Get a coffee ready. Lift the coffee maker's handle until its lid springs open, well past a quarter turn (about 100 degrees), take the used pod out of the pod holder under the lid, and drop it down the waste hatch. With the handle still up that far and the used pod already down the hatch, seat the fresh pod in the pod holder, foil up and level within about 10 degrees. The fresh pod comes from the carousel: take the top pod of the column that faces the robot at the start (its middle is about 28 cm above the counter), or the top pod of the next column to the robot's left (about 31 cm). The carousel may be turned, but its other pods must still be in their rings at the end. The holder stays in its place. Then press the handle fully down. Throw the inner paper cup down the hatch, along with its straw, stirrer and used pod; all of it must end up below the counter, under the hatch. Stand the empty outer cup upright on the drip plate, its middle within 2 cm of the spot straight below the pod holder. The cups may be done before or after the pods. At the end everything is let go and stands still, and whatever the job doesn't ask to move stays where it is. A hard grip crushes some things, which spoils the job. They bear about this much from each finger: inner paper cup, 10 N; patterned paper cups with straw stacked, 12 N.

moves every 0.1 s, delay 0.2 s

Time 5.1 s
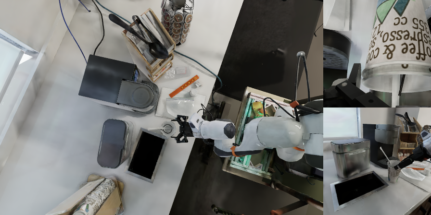C584 R511767251429571502497500400088e624647247

hold
hold
hold
hold
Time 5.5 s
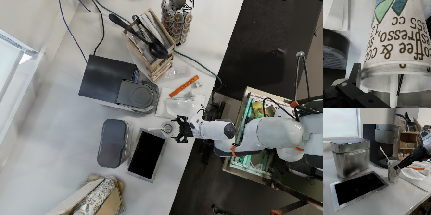C584 R511767250429571502497500400088e624647247

R501500501500501500495
R501500501500501500495
R501500501500501500495
hold
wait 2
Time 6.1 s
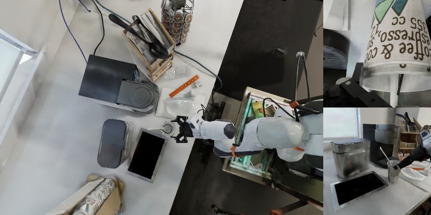C584 R511767250429570502496500400083e624647247

hold
hold
hold
hold
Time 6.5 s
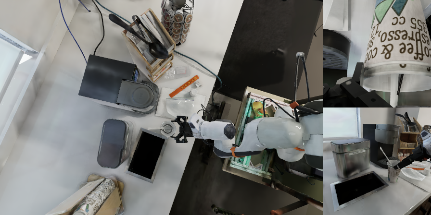C584 R511767250429570503496499400082e624647247

R502495500
R502490500
R502480500
R502471500
R502467499501499501500
R503467499
R504474498
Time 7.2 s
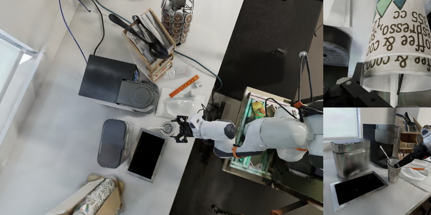C584 R511764251429570503496500400082e627646247

R505482498
R505489498
R504494498
R503496498
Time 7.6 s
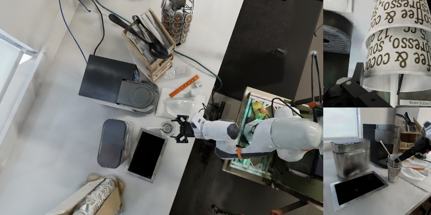C584 R511757251428570503496500400082e634645247

R503496498
R502496498
R502496499
R501497501
